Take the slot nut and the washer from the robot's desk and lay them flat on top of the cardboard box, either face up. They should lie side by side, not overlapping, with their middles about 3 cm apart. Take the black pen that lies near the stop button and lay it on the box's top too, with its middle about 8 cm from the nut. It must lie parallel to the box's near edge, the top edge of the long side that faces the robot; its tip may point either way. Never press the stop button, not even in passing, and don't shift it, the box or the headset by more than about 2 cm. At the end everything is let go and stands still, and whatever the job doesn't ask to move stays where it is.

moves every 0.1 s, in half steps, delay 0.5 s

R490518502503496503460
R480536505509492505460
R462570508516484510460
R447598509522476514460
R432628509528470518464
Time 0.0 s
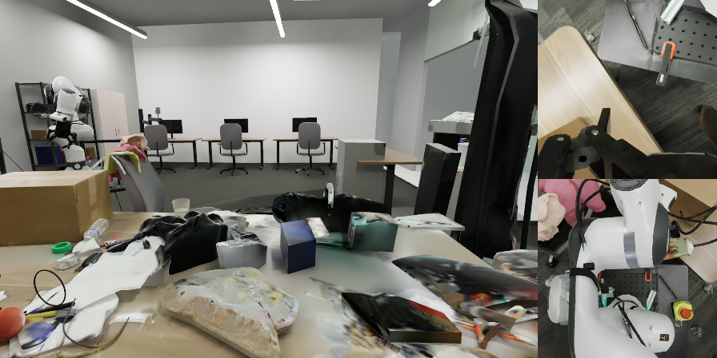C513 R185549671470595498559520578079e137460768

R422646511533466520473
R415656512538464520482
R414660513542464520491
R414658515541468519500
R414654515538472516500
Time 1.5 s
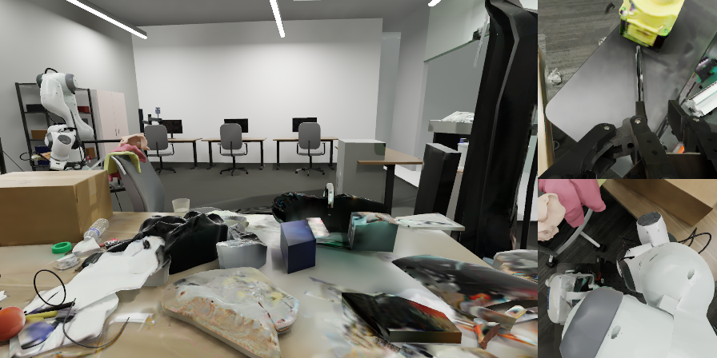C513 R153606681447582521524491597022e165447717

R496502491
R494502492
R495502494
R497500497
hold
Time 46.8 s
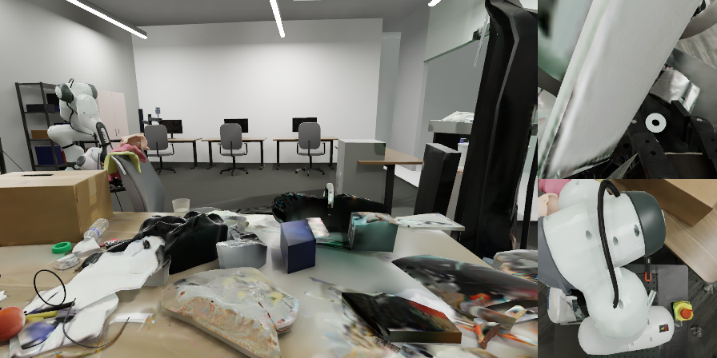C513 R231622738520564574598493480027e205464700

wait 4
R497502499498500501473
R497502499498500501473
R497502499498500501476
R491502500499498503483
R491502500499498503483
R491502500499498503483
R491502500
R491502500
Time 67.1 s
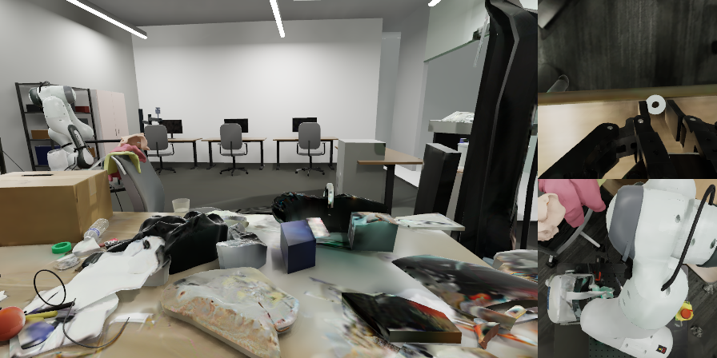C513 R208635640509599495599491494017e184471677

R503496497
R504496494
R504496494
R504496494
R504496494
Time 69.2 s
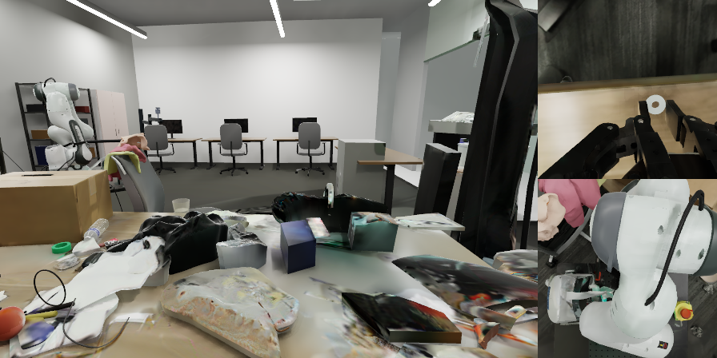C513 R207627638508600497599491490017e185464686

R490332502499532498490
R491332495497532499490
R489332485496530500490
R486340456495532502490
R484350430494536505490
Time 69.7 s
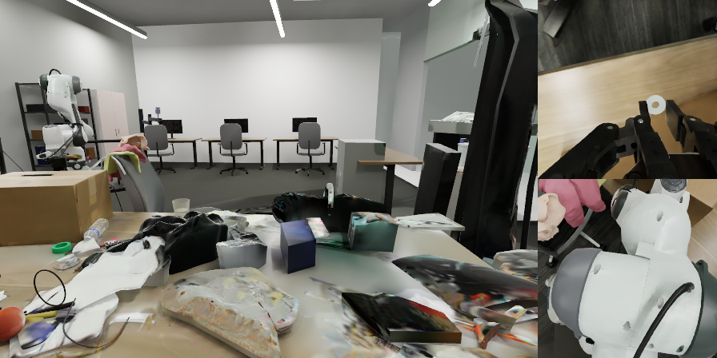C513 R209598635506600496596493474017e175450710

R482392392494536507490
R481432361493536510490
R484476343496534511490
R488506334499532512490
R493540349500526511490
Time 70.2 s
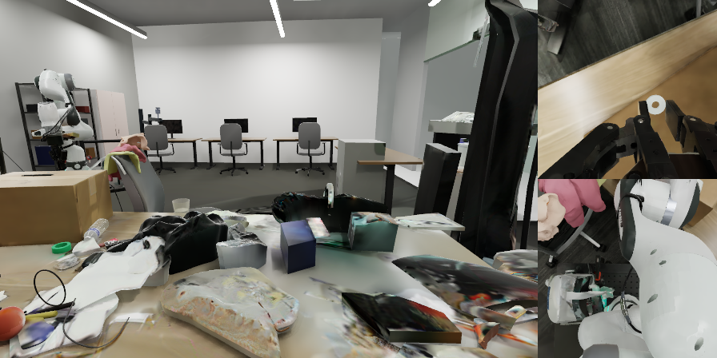C513 R210571636509600496590490457017e154447728

R495560368502522510490
R496572403500514511490
R497576431499508507490
R497568449496504506490
R495558460495502504490
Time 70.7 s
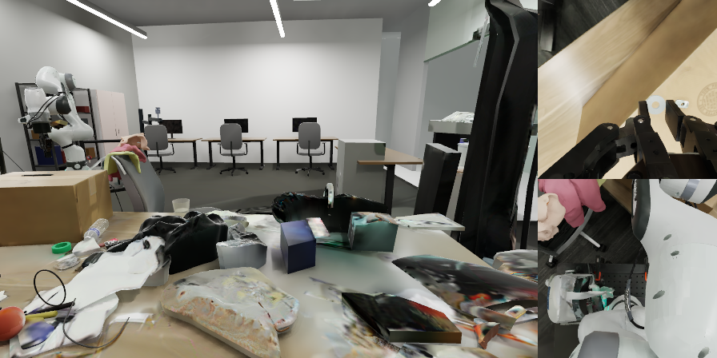C513 R208553616509599491578488439017e158447725

R494540463495500502490
R494526468495500502490
R493518470495498502490
R493514470495498502490
R493512470495498502490
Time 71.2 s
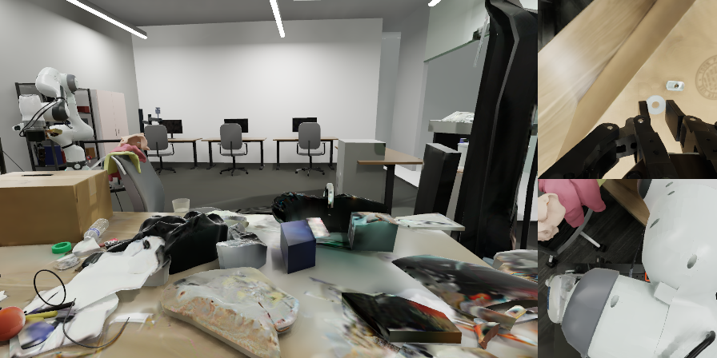C513 R208564606505600494574492433017e169448712

R493512470495498502490
R495512474
R497512479
R501508488
R505504496
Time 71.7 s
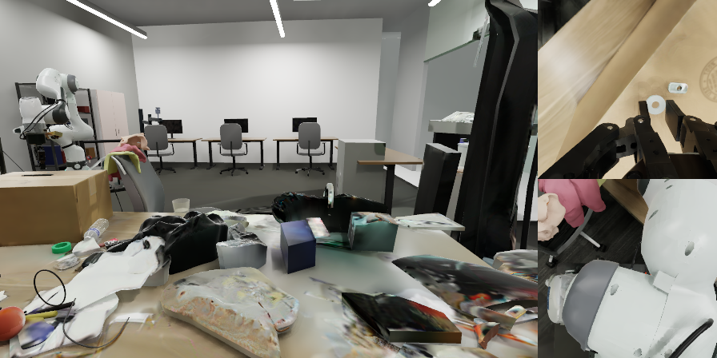C513 R208566605505600494573492432017e171449711

R504498500
R501496502
R499496503
R498496505
R498496505
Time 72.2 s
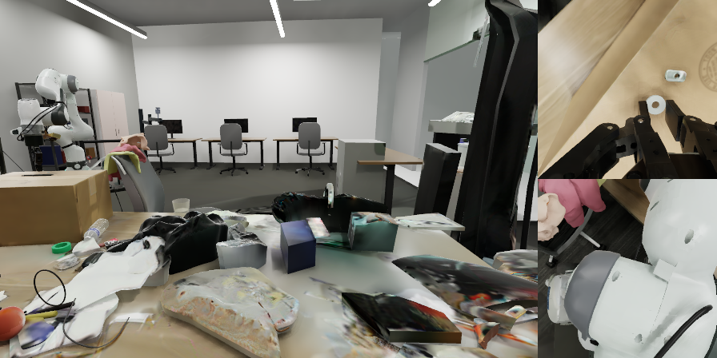C513 R207568601503600492574492433017e172450708

R500496504
R501496506
R501496506
R501496506
R501504506
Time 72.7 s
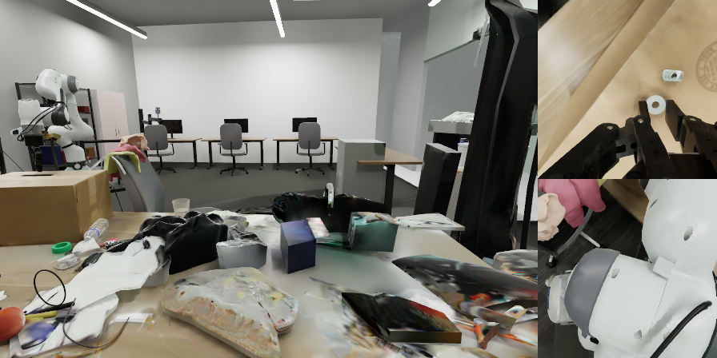C513 R207568601503600491574492433017e173450708

R499510507
R499514507
R499518507
R499518507
R500516504
R499514503
R500514500
R500512500
R500512500
R500512500499500498514
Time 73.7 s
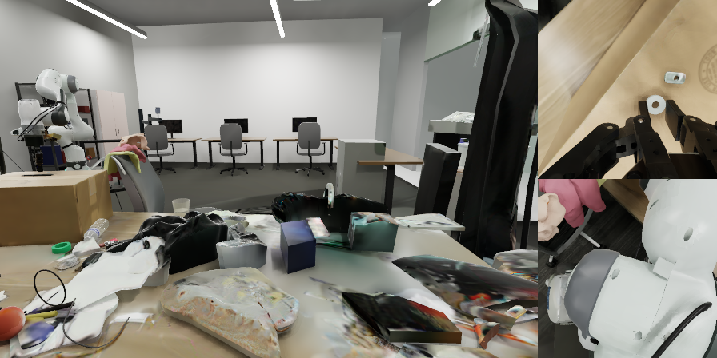C513 R207569601504600492574492433017e173450708

R499508498499500498509
R499506498500500500509
hold
hold
hold
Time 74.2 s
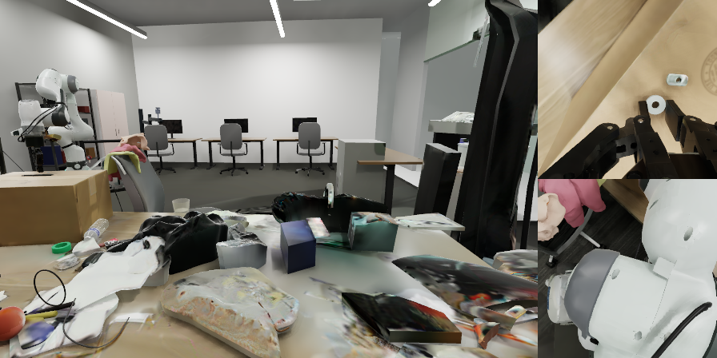C513 R207569602504600492574492433017e173450708

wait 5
R499484498
R500470500
R481446497
R464426499
R439408501
R420396503
R410392506
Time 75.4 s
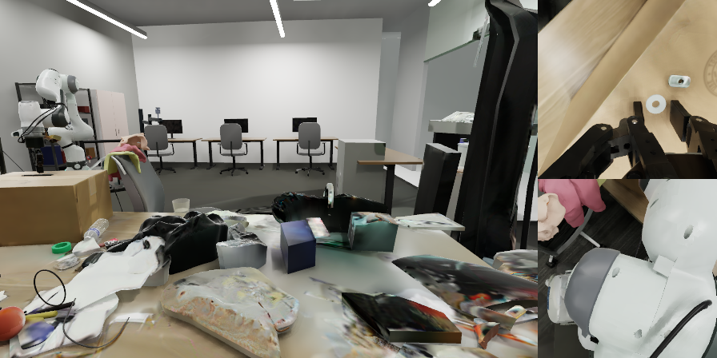C513 R207570602504600492574491433026e173450708

R407394507
R430422510
R455452512
R477476513
R486490513502498505500
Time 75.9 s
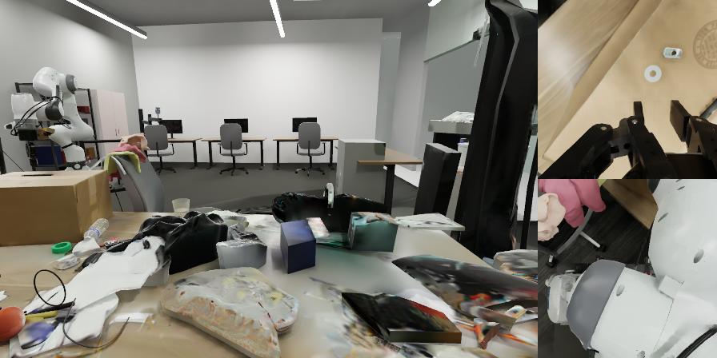C513 R201559599505599491573490433026e169449711

R488494512502498505500
R491492509
R494490507
R498490505
R499494503
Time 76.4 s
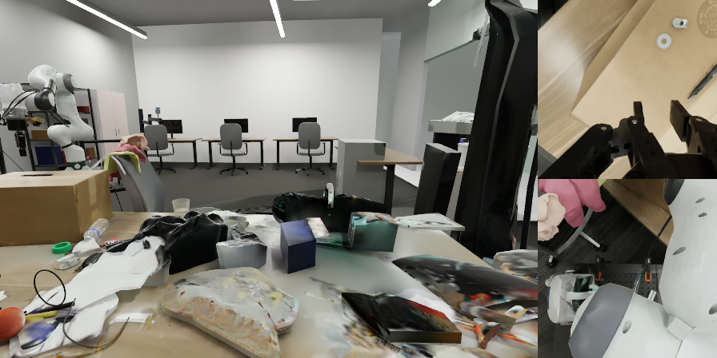C513 R192549599506599491573489433026e163447717

hold
hold
hold
hold
hold
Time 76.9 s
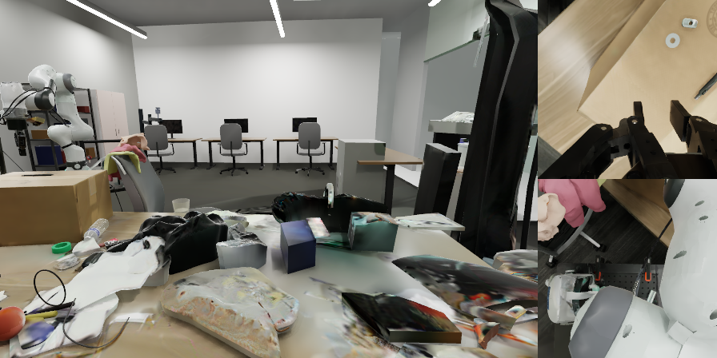C513 R191548600504600492575491434026e162447717

hold
hold
hold
hold
hold
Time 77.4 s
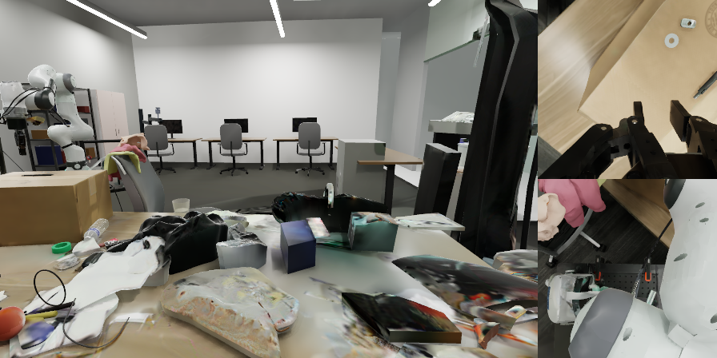C513 R191547600504600491574491433026e162447718

hold
hold
hold
hold
hold
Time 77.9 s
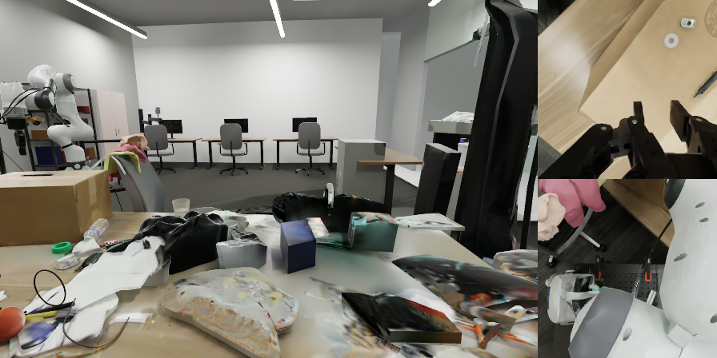C513 R191547600504600491574491433026e162447718

hold
hold
hold
hold
hold
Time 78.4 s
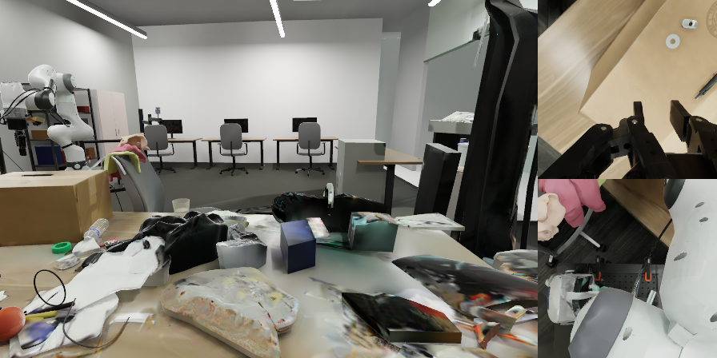C513 R191548600504600492574491433026e162447717

done
